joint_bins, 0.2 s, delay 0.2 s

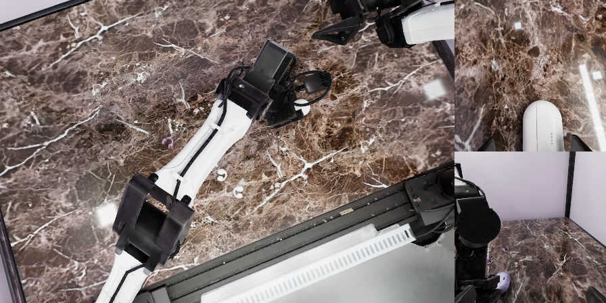R joints 9 123 62 78 -80 18, 420 -197 188, 9 99 5, 100 -9 -3, 95. L joints -55 148 127 -37 23 35, 301 -144 41, -5 -63 -78, -99 11 -2, 65. Camera 126 91 766, 17 -7 -98, -37 -93 0

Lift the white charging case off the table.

128 128 128 128 128 128 255 128 127 128 128 128 128 174
